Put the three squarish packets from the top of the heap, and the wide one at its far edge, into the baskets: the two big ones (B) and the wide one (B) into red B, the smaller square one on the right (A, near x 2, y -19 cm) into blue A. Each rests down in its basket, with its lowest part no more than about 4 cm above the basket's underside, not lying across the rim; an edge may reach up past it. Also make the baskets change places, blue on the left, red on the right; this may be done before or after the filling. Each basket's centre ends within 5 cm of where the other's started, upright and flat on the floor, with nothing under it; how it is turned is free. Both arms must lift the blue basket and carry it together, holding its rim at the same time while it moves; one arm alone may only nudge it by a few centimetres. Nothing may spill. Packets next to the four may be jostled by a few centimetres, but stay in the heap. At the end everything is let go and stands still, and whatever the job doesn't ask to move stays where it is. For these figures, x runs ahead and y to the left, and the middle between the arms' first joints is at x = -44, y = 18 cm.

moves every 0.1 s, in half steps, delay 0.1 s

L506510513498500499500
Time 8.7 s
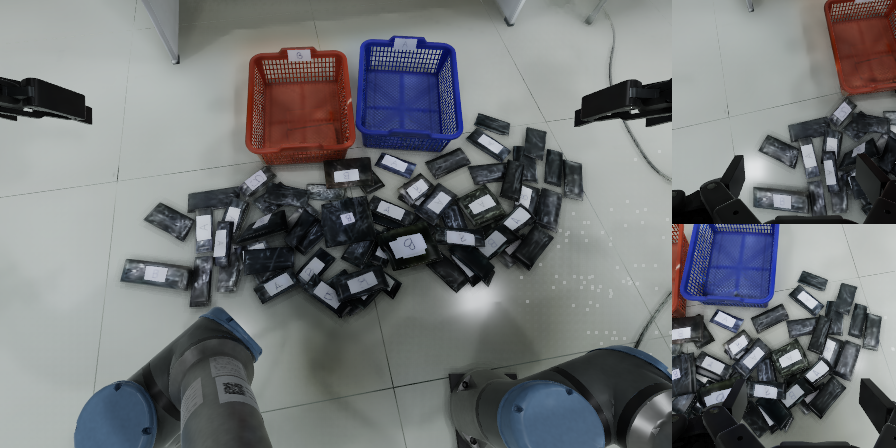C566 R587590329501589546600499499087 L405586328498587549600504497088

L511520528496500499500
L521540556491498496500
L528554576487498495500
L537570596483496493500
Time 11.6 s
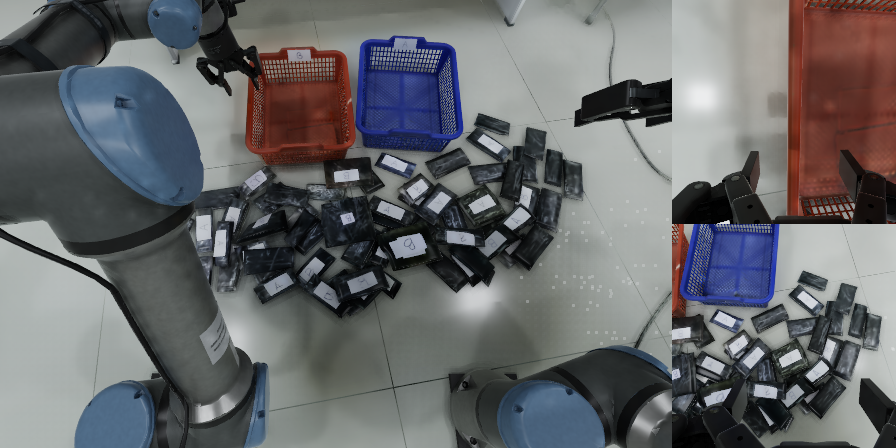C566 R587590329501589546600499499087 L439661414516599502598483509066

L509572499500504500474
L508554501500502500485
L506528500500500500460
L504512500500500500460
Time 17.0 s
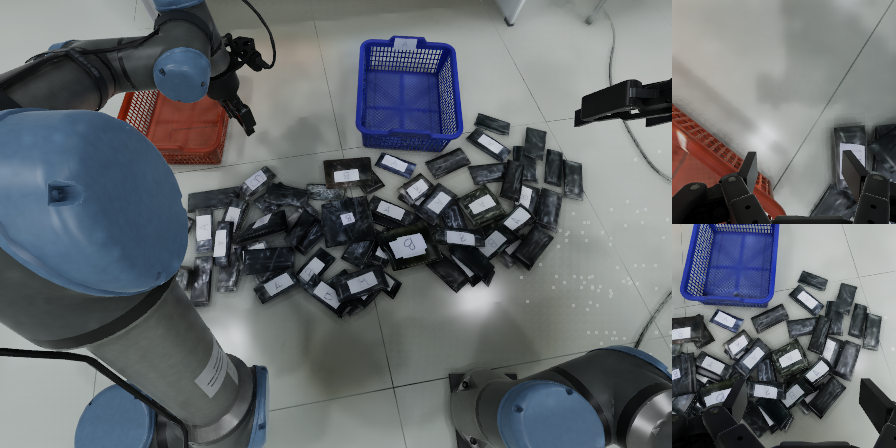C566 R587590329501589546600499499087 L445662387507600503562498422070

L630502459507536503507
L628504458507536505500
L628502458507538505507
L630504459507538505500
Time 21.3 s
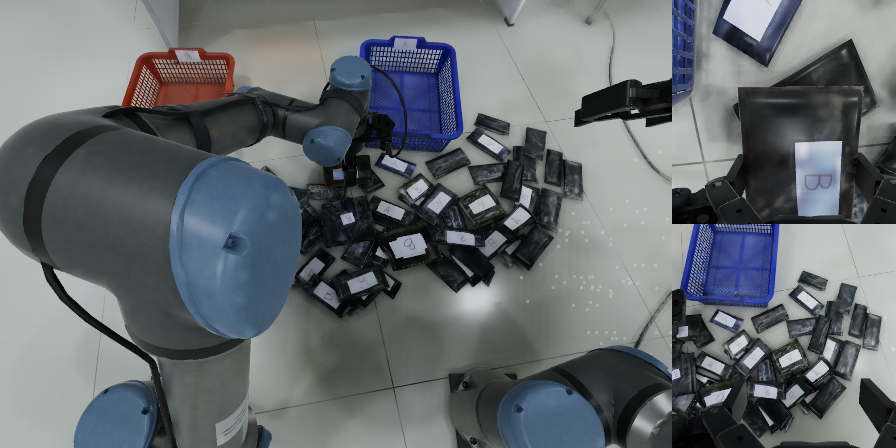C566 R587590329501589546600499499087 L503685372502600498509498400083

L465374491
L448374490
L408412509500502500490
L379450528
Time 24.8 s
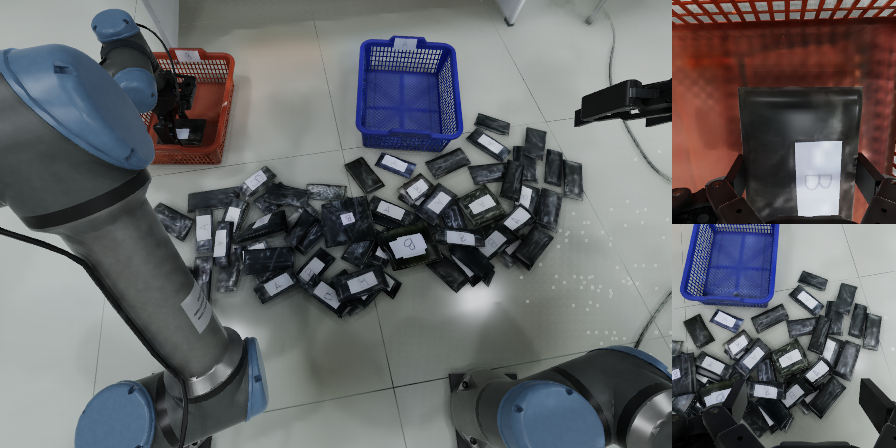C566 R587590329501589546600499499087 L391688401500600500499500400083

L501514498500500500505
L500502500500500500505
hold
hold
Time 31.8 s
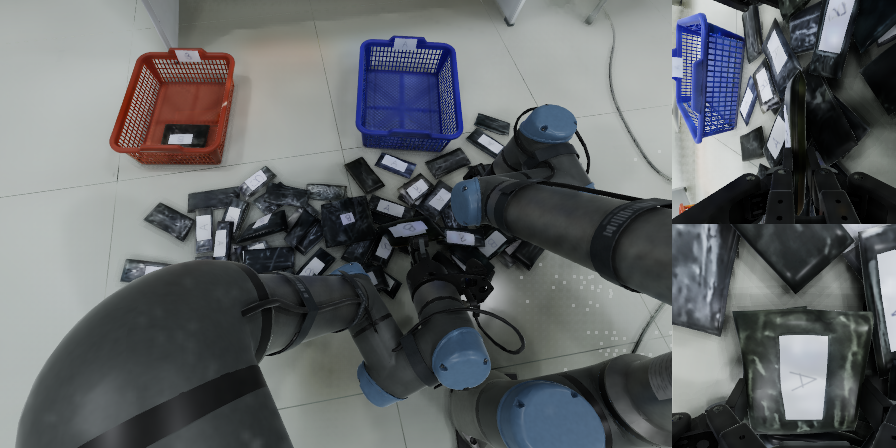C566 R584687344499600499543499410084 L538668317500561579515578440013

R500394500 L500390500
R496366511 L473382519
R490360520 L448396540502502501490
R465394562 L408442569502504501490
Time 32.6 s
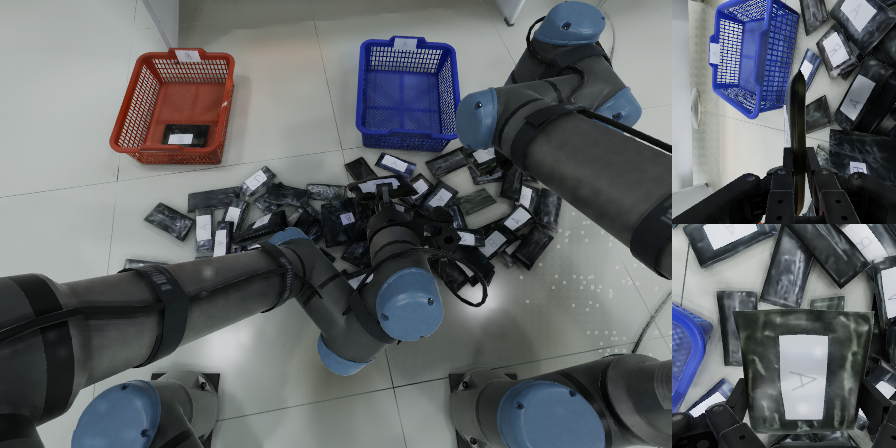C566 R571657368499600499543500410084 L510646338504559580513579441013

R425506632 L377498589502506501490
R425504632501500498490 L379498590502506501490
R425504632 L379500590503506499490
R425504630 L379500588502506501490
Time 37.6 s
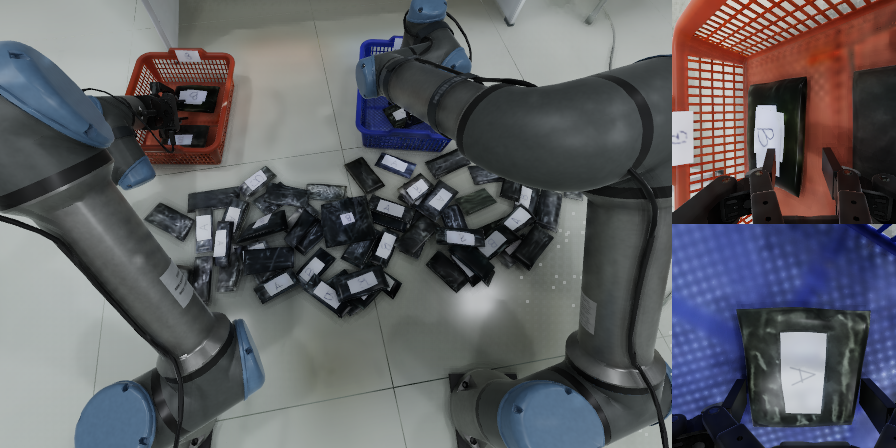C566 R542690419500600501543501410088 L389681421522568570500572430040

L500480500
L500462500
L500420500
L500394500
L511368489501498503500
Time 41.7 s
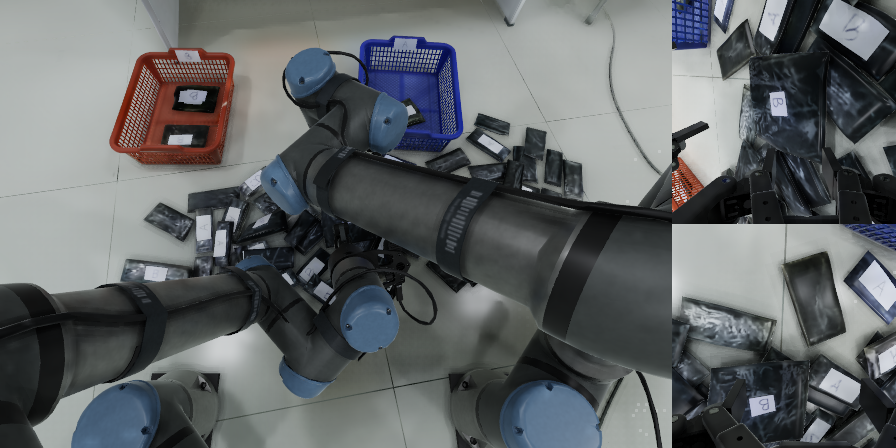C566 R505670354525597501594476522088 L498672319489575566516566427040

R488568497 L494534509501498503500
R490576498 L490554515501496503500
R494570498499498502500 L488562521500494504500
R498556499 L490550526
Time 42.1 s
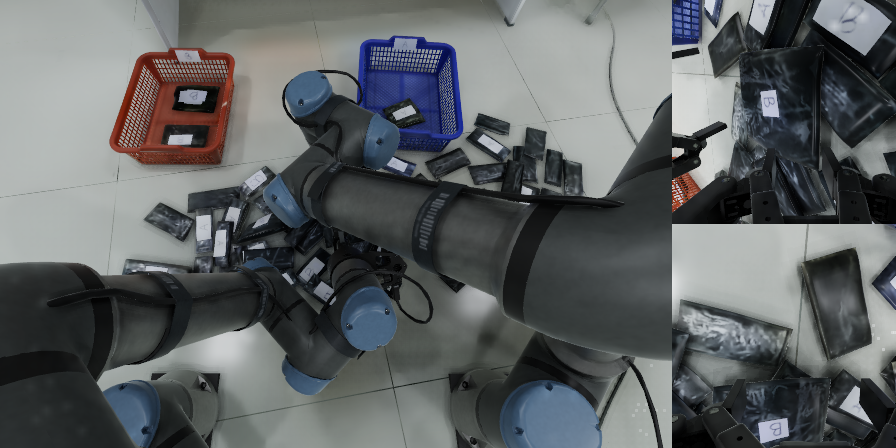C566 R504682353524597501594477524088 L496681321486574566516567428040

R501544498 L491536529
R501522498 L494514526
R503512499 L496506522
L498492516
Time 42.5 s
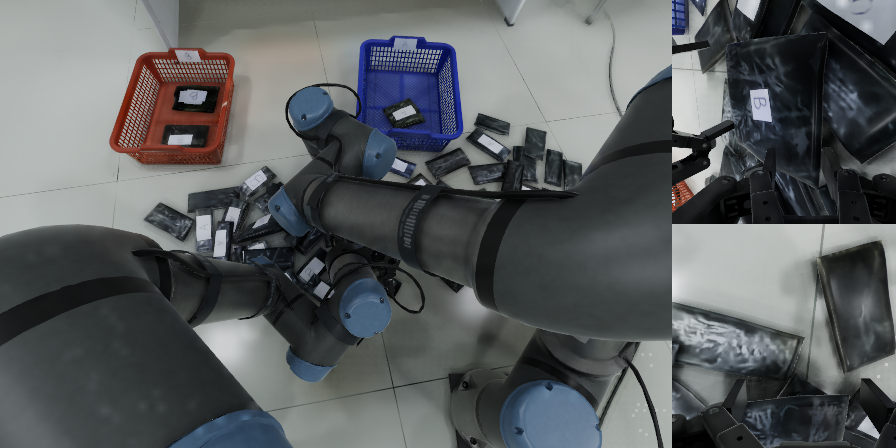C566 R504686353523597501594477525088 L495684325486574565516567427040

L498486516504500500500
L498474516510500502500
L497464518514500501500
L497454518517500505460
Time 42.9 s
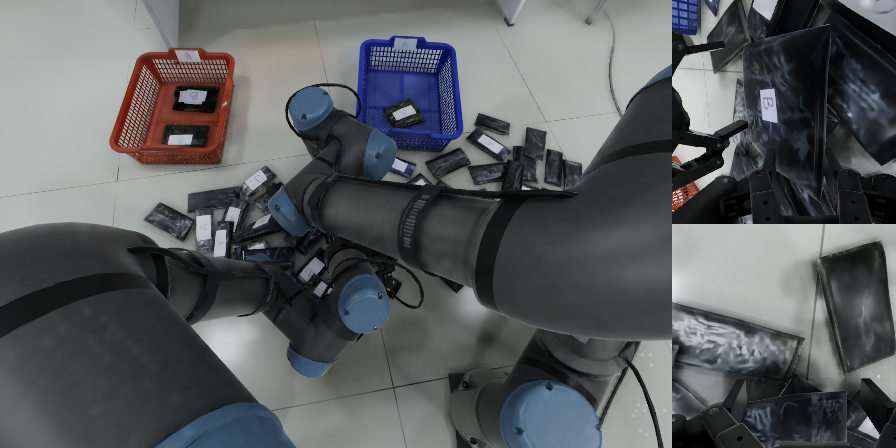C566 R504686353523597501594477525088 L494679328485570570515571432040

L496448520520500504460
R495470519 L496450520514500503461
R489440539 L496456520506500500477
R488444536 L499476513500500500488
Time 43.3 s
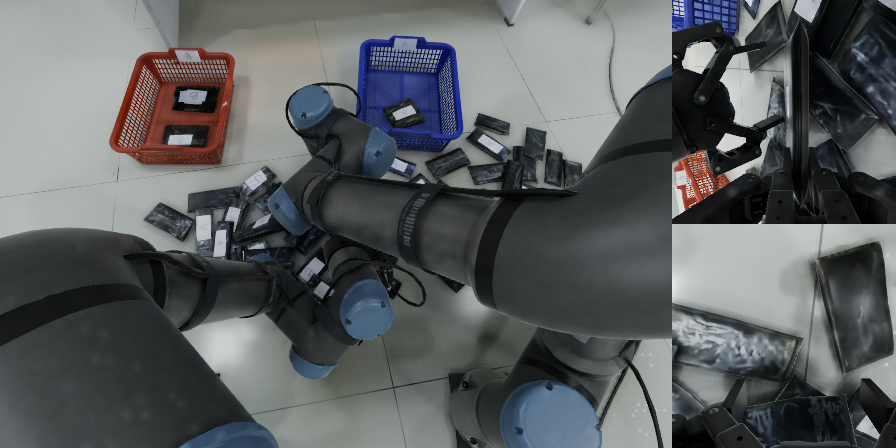C566 R503682356524597500594477525088 L494671331484565575514576437012

R496474516 L500490506500500500489
L501500503500500500489
L499500502500500500489
R499496502
R499496502
R499496502
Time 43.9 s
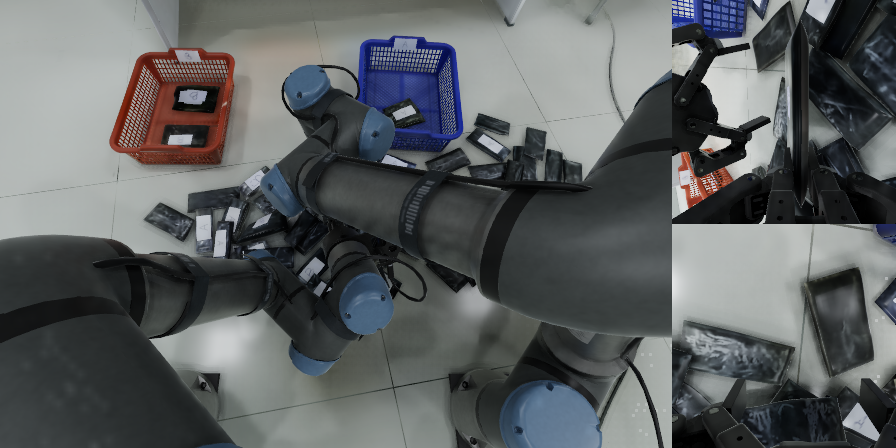C566 R503679358524597501594477525088 L494670332484564575514576437012

hold
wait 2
R500480500 L500482500
R500462500 L500462500
R503422503 L500420500
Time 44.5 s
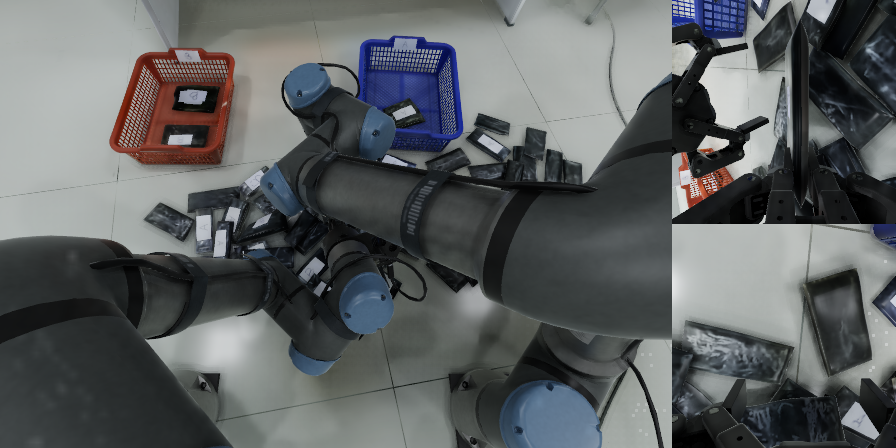C566 R503674358523597501594477525088 L494666332484565575514576437012

R506398507 L500392500
R543408538500506504500 L474386522502502501490
R579442567501510509500 L448400546
R608470592501514513495 L410444576502504501490
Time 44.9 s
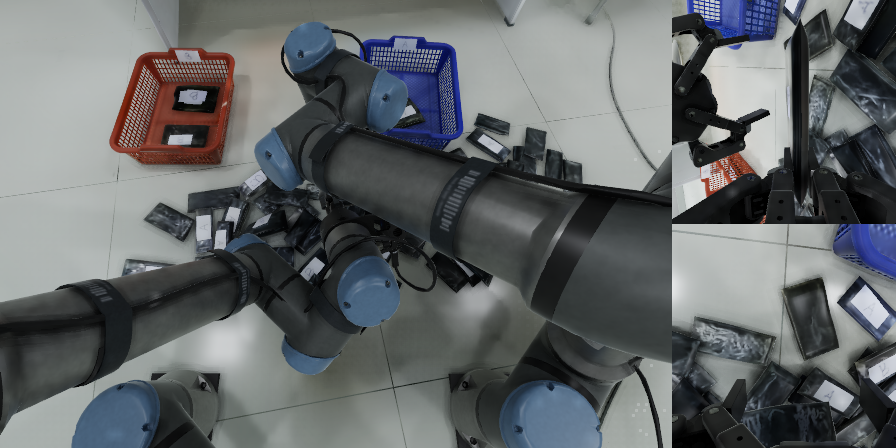C566 R512660366520598500596480521088 L488647337484564575513577438012

R605474593500514515495 L395474588503506499490
R606476596500514515493 L383498596504508501490
R607480594499514513500 L385496597504508501490
R607480594501514513500 L385496597502506501490
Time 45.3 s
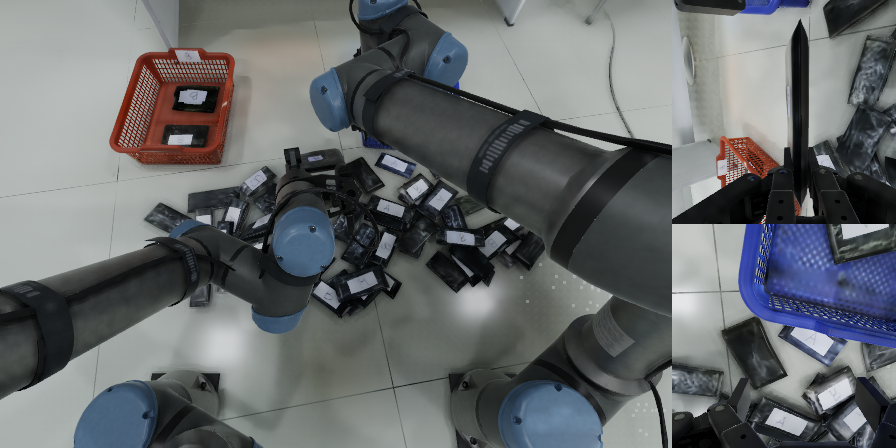C566 R531655383511599500599489512081 L467645354488562577510578439012

R608480592501514513500 L385498597503506499490
R607480594500514515500 L385498597502506501490
R607480594499512513500 L387498597504506501490
R607480594499512513493 L387498597502506501490
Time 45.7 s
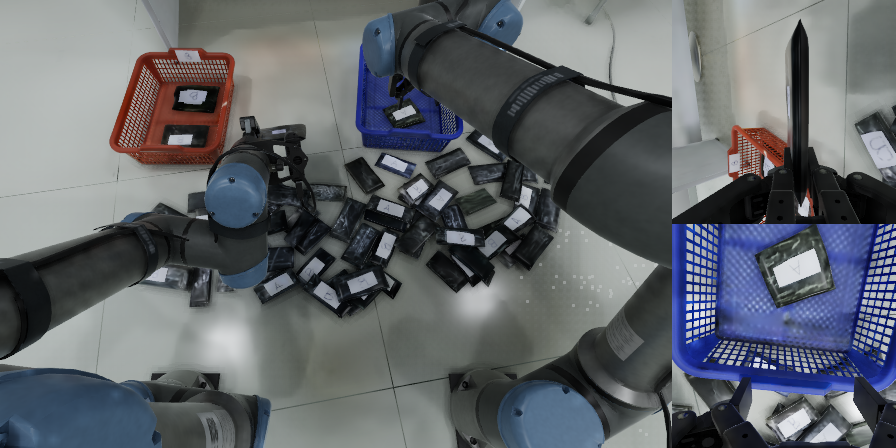C566 R548651398503600500600497505080 L449645370490561578508579439012

R608480592499514513493 L387498597504506500490
R607480594500514515491 L384496598504506500490
R607482594499514514500 L385498597504506501490
R591504581499512513500 L385496597502506501490
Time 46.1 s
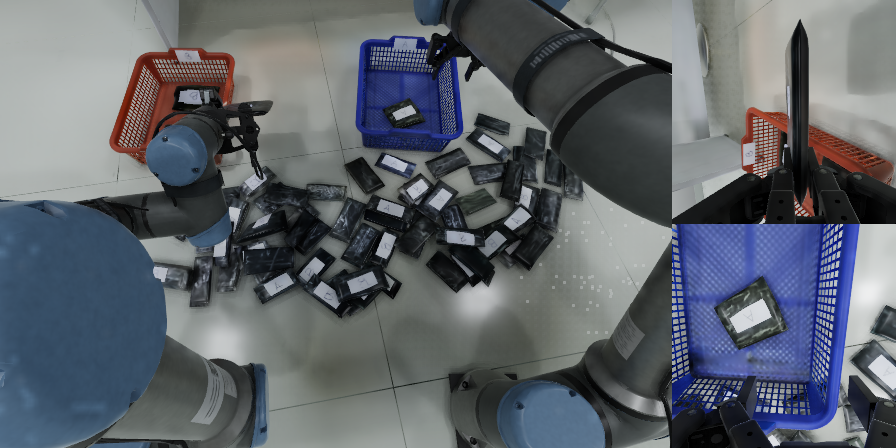C566 R568647415495600501600505496072 L428644388493559580506581441012

R577524567499510508500 L387498597502506501490
R541546533500506504500 L385498597503506499490
R518548515 L387500597502506501490
R498536499 L385498597502508501490
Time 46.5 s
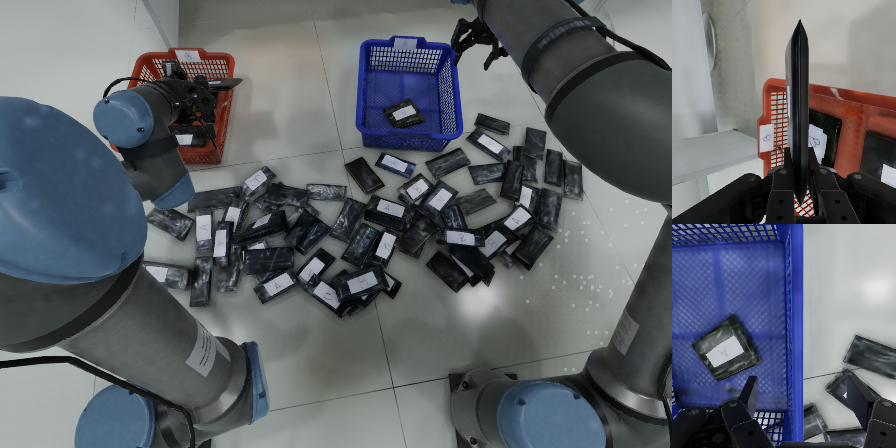C566 R578652424491600501599509492072 L407644405496558581504582442012

R498516499 L387498597502508501490
R498506499 L394498589503506499490
R498504499 L403500582503504499490
R498504499 L429500560
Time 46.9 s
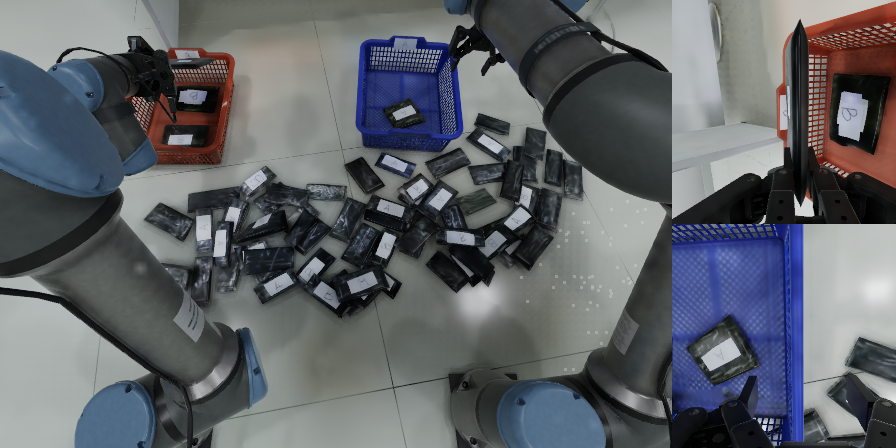C566 R578654424491600501599509492072 L388643422499556583501583444012

R498504499 L448502544502504501490
L477502519
L488502508
hold
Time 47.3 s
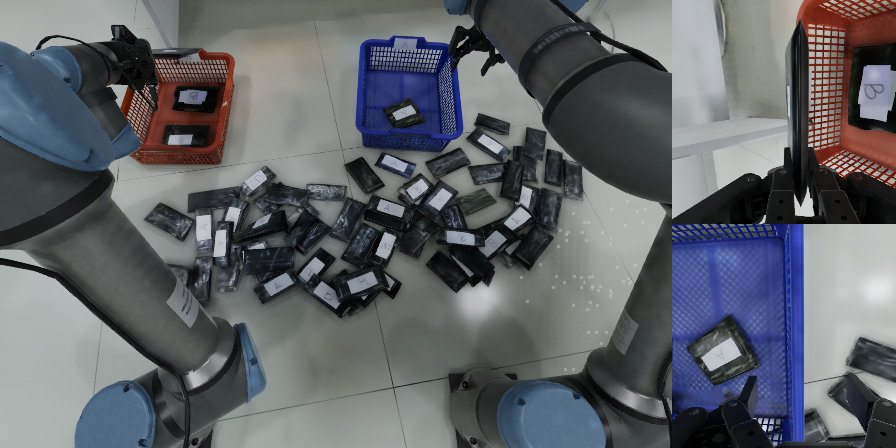C566 R578654424491600501599509492072 L381643428501556583500583444012

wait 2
L503518499
L503536499
L501574498
L500598500
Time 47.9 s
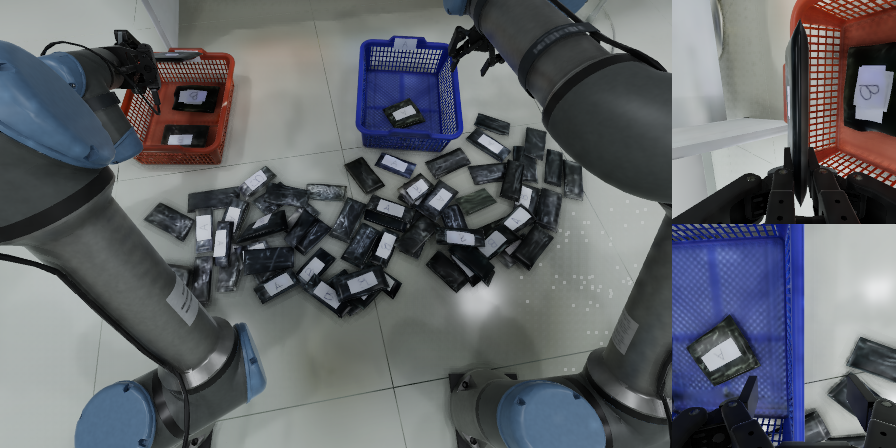C566 R578654424491600501599509492072 L381651427501556583500583444012

L500612500
L500606500
L501580498
L501558498
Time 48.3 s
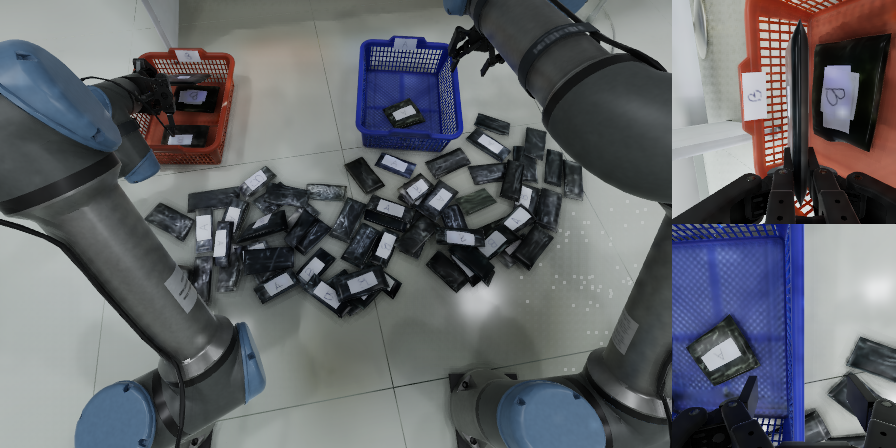C566 R578654424491600501599509492072 L381667428501556583500583444012

L502526501500500500519
L500512504498500499519
L500512496496500500529
L500526485491500501520
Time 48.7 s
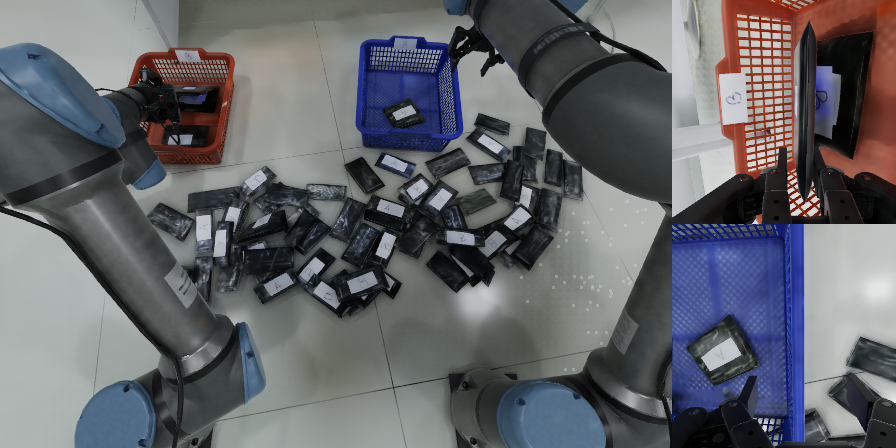C566 R578654424491600501599509492072 L381672427501557582500582443035

L501544470487500501510
L501554466485498500500
L499532452480498501500
L499504442477500499500
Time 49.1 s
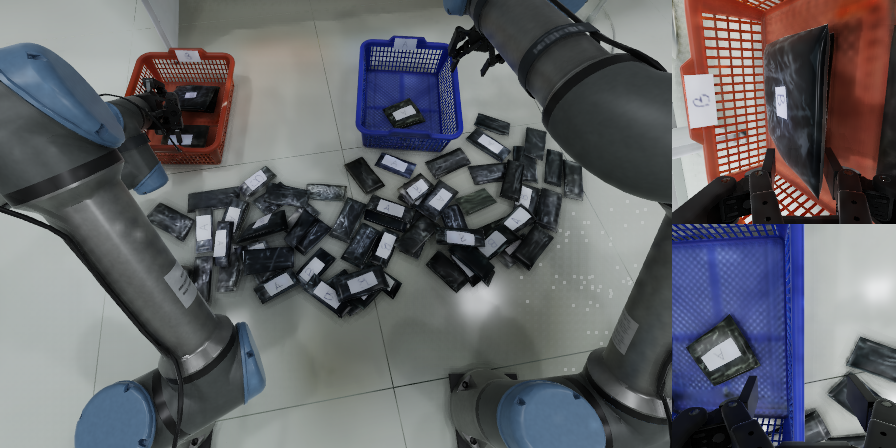C566 R578654424491600501599509492072 L382679420500566575500575434041

L500488457483500500500
L499492480494500500500
hold
hold
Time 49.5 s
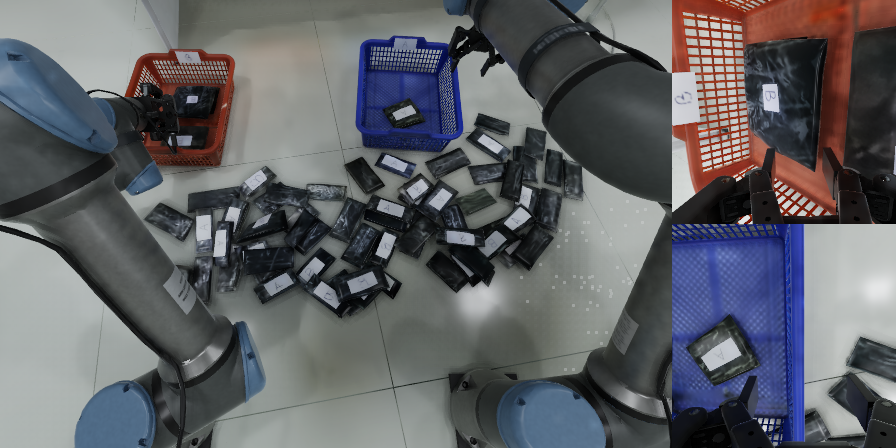C566 R578654424491600501599509492072 L381678416500569572500572431041

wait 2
L500482500
L500464500
L500422500
L499396502
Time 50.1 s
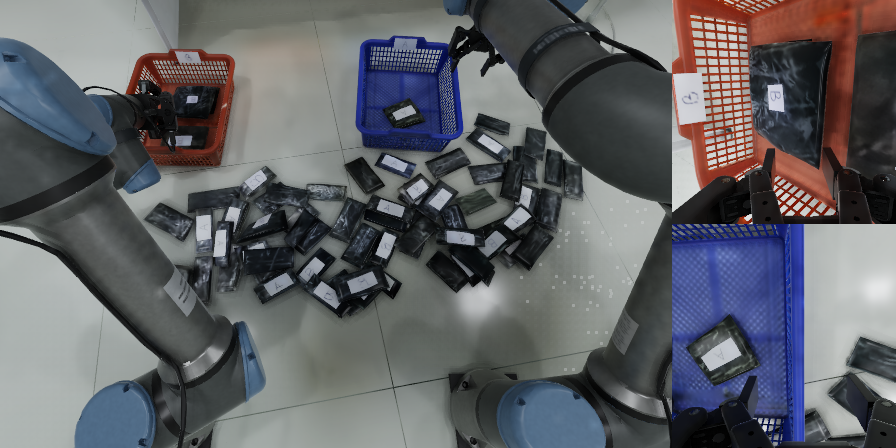C566 R578654424491600501599509492072 L382670416500570572500572430041

L530392505495490496500
L564410508491482490500
L604446513485470483500
L615468513487466480500
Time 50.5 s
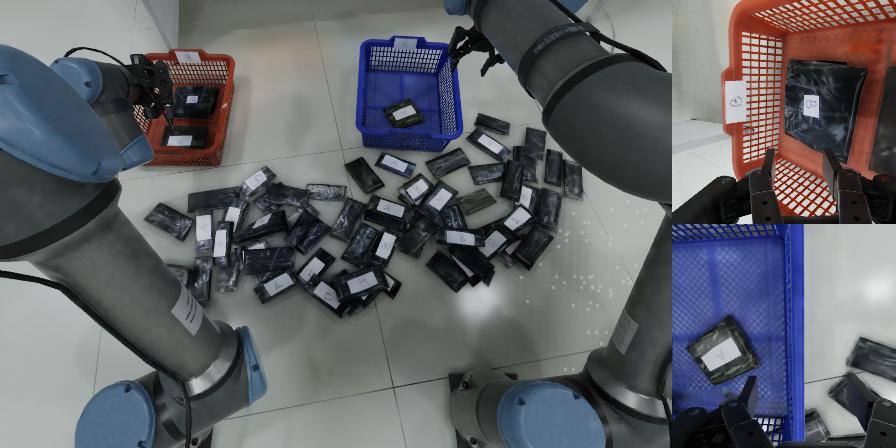C566 R578654424491600501599509492072 L394656417497574567514567427041

L625486515485462479507
L624484512485462479507
L625482515482462480509
L625484515483464478500
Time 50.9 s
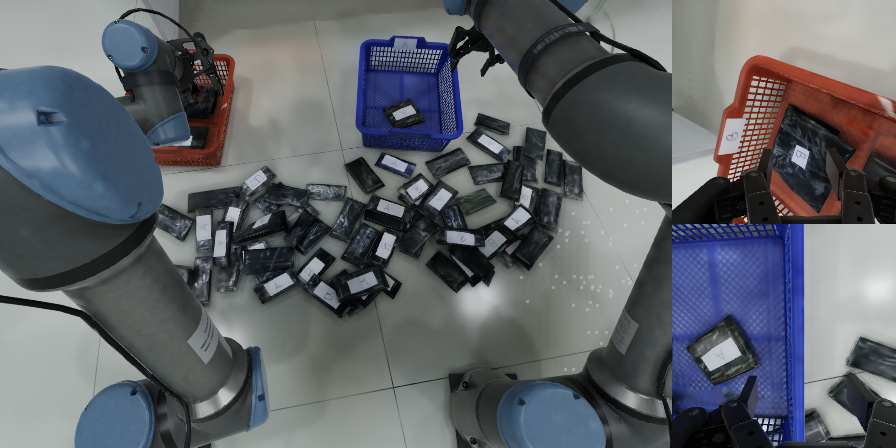C566 R578654424491600501599509492072 L416654420492582557540555427049

L625484515485464479505
L626490513485464479500
L626488513482462480506
L626488513483462478500
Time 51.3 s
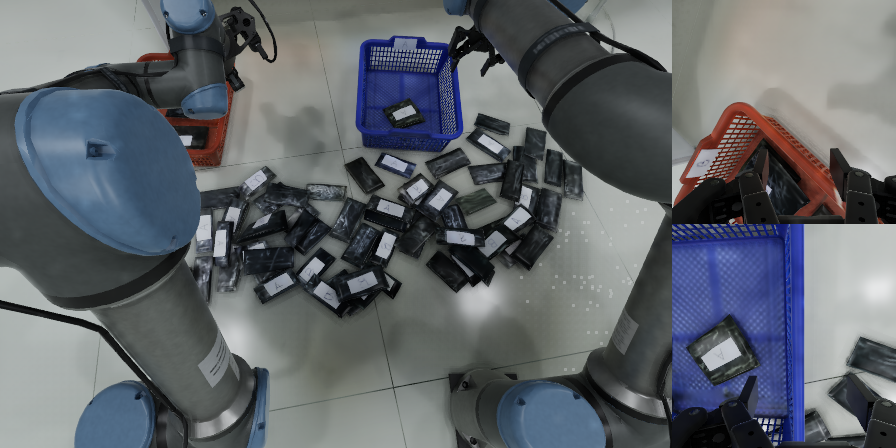C566 R578654424491600501599509492072 L439652422491588546563541434054

L626488513483462478506
L628490514485462479500
L628488514482464480505
L628488514483464478500
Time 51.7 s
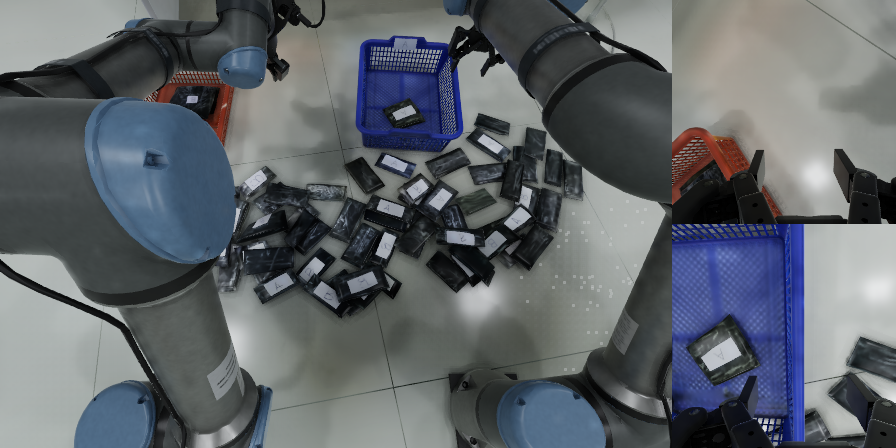C566 R578654424491600501599509492072 L459650424493593536580527446058

L626488513483464478505
L626490513483462478500
L628490514482462480506
L628488514483462478500
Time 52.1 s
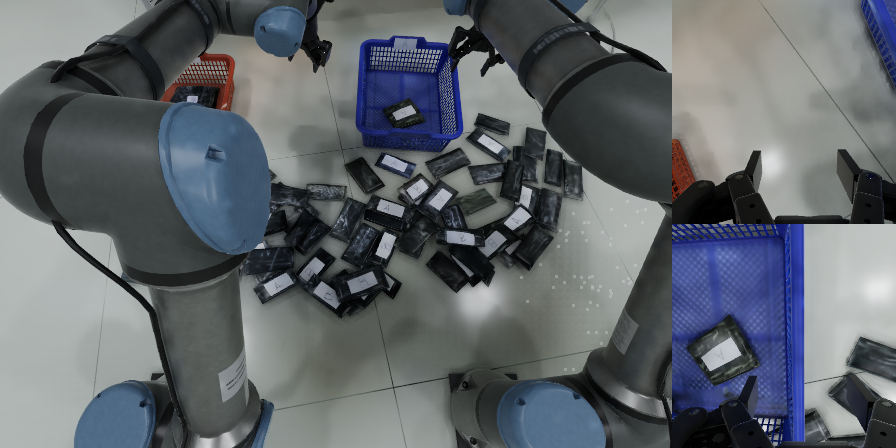C566 R578654424491600501599509492072 L482648427499597525593510464063

L629488512485462479506
L629488512485464479500
L610510511485470483500
L591530510487474484500
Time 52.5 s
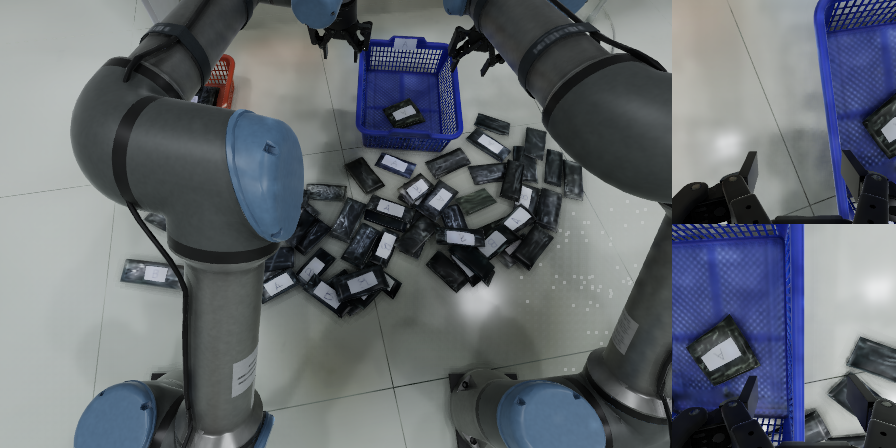C566 R578654424491600501599509492072 L506648430508599515599494488069

L548546504492486493500
L522544500497494497500
L501528498
L501514498
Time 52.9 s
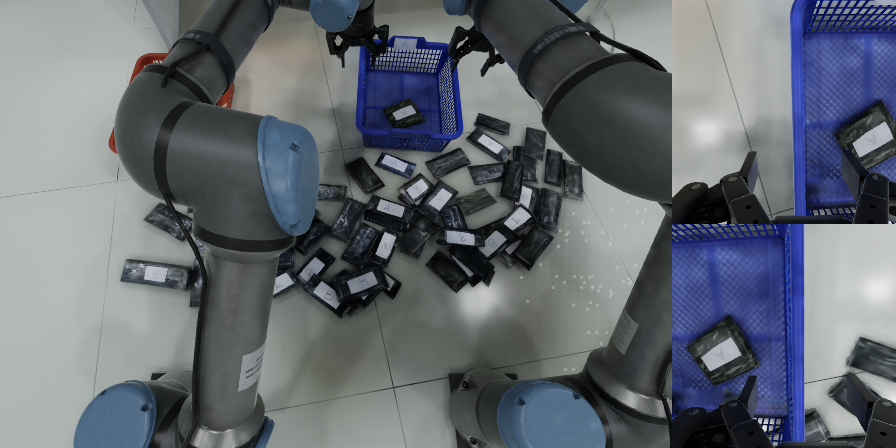C566 R578654424491600501599509492072 L510654430510599513599491492069

hold
hold
R499518502500498500494 L504518500
R497536501500498500494 L508536501
R495564502500498500482 L513564501500498500485
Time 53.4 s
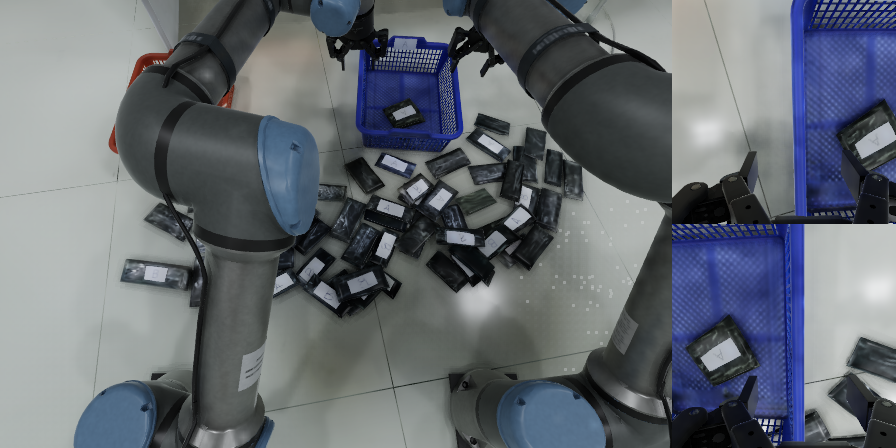C566 R578658424491600501599509492066 L511658430510599513599491492069

R492576503500498500488 L513578499500496500485
R494570504500498500475 L512572498500496500471
R495554502500498500486 L507556498500498500485
R498526499500500500460 L503528499500500500460
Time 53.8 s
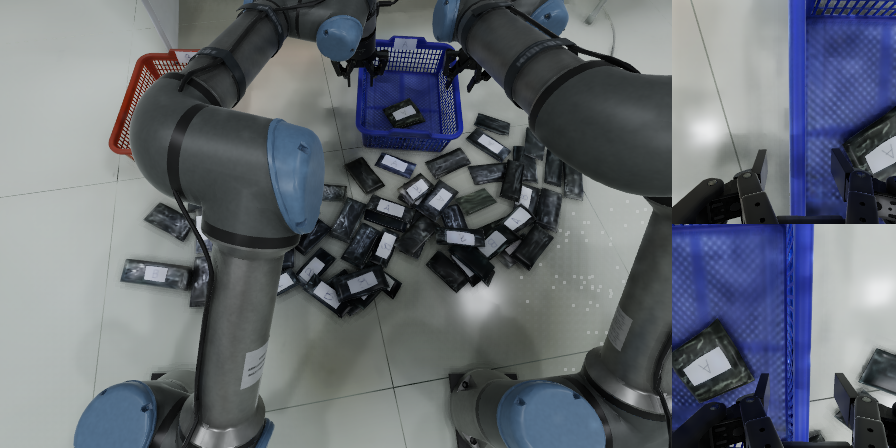C566 R577669424491600501599509493042 L513669430510599513599491494041

R498512499500500500460 L501514498500500500460
R500500500500500500460 L500500500500500500461
R499498502500500500475 L500498500500500500476
R497498501499500502485 L503498499500500500485
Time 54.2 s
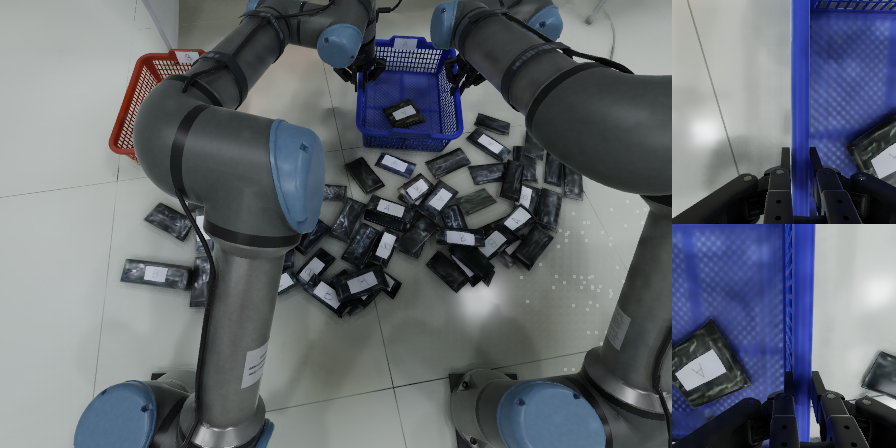C566 R577671424491600500599509493015 L513671430509599513599491494016

R497498501499500502485 L503498499500500500485
R497498501502500501485 L502498501500500500485
hold
R499482502 L503482499
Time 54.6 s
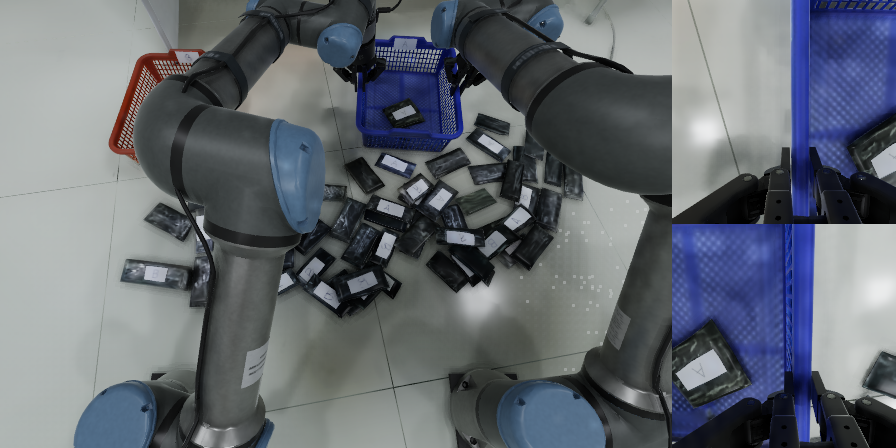C566 R577671424491600501599509493015 L513671430509599513599491494016

R498464499 L503466499
R483438500 L486440497
R466422499 L469422496
R417442498500496500490 L420440490503498499490
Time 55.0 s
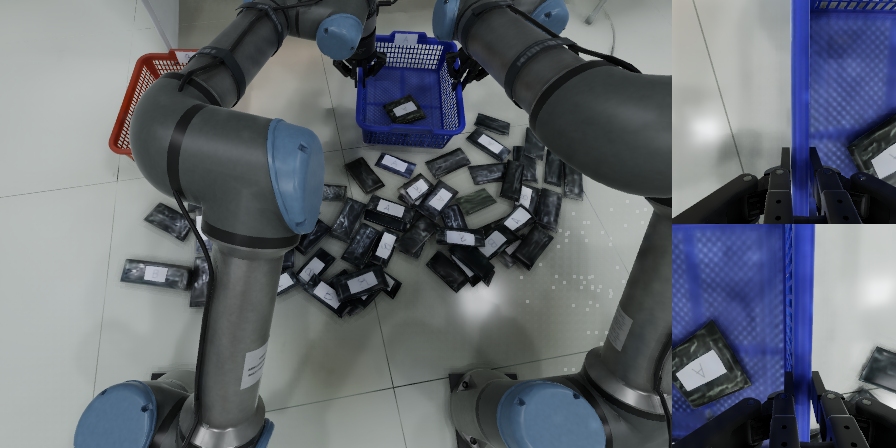C566 R573661424491600500599509493015 L509662429509599513599491494016

R380470494 L384470484501496498490
R352492494500494500490 L355492480500494500490
R352492494 L355492482
R352494494502494501490 L355492480502494501490
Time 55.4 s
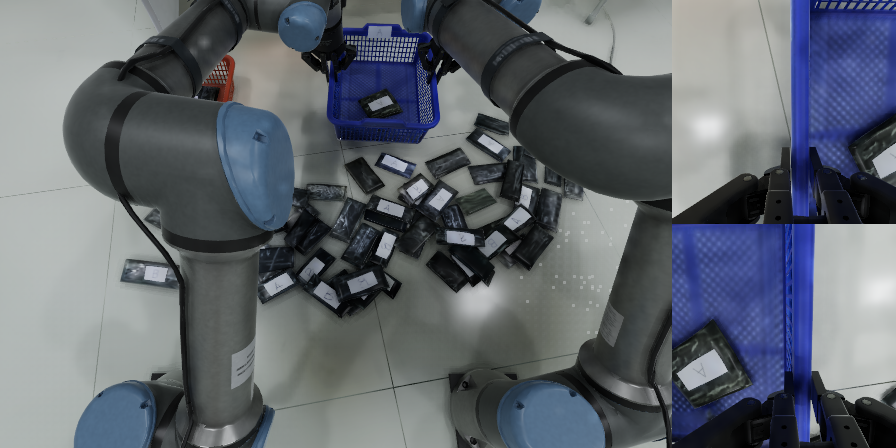C566 R551660422491600499600509496015 L487660426509599512600492497016

R351494495502494501490 L355494482
R351496495502494501490 L355494480503494499490
R352496494500494500490 L355494482501496498490
R355498492 L357494480500494500490
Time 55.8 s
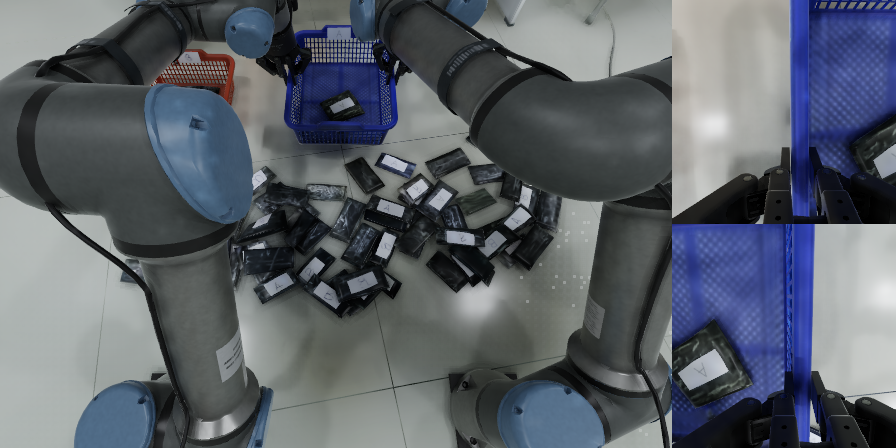C566 R524659421491600500600509500015 L460660423509599514600491501016

R357500493500494500490 L361496482
R401532495 L404526488
R445560498 L449556493503498499490
R487566499 L492562499
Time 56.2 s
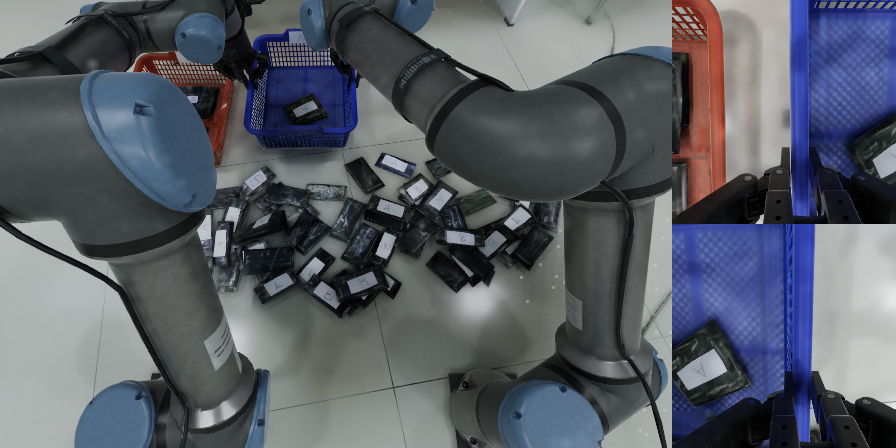C566 R506664420491600500600509502015 L441664420508599514600492502016

R494550500 L496550499
R498522499500500500515 L502522501500500500515
R497510501500500500515 L502508501500500500515
R497498501500500500515 L502498501500500500515
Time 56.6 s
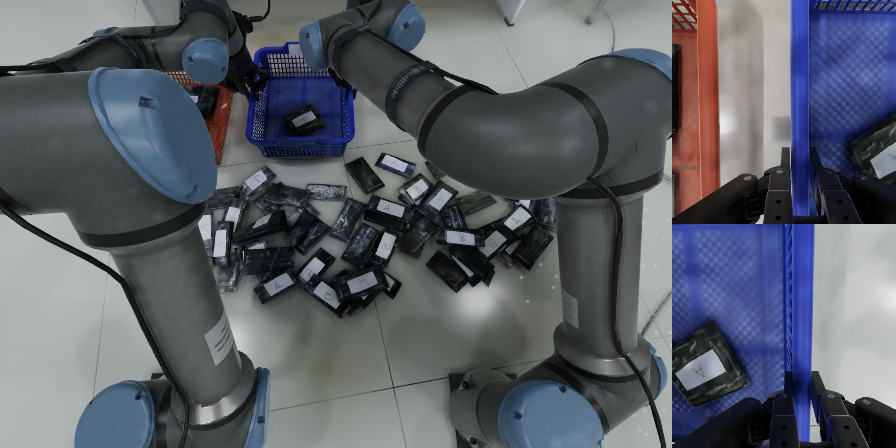C566 R505670420491600500600509502026 L441670420508599514600491503027

R499498502500500500508 L500498500500500500507
hold
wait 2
R503482499500500500505 L498478499500500500506
R504464500500500500505 L496458500500500500506
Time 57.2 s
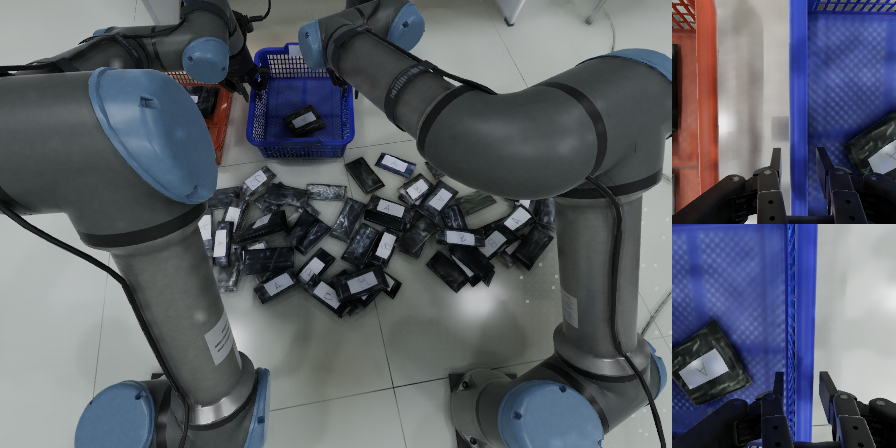C566 R505669420491600499600509502032 L441669420508599514600491503033

R506428500500500500514 L493418502500500500514
R507402503502500501509 L493394502500500500509
R534402475504500500513 L443410497499502491511
R558416445507500498505 L395444493498502482505
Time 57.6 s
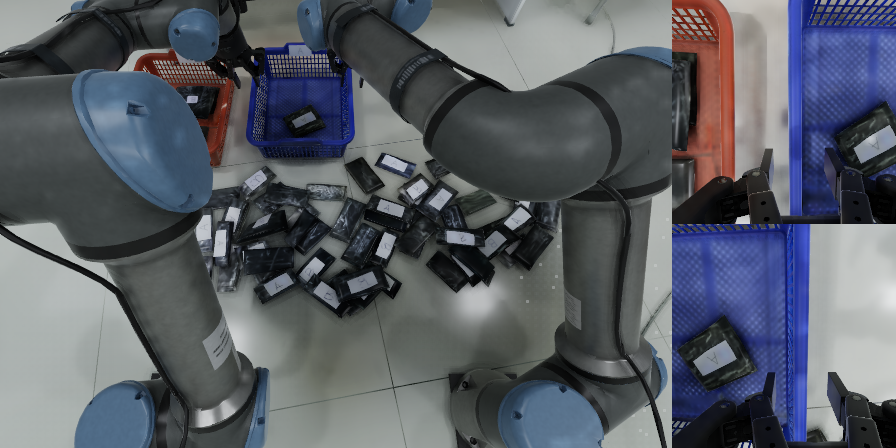C566 R506656420491600500600509502044 L439654420509599513599490503045

R587438416510502497510 L353478492499502476507
R593450410512502498506 L355486491499502476505
R603460403512502498511 L351488491499504476508
R601460402512500496506 L351490491497504475505
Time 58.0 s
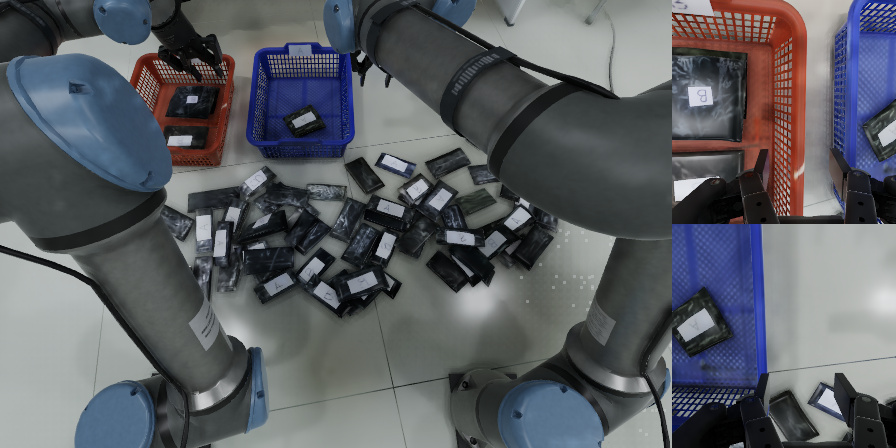C566 R525646401493600506600507502056 L409651418527596512596473501054

R601460402512500496511 L351494491497504475508
R600462404512502496506 L351494491497502475500
R600460404512502498511 L351494491497502475508
R600460404510502497506 L351494491497502475500
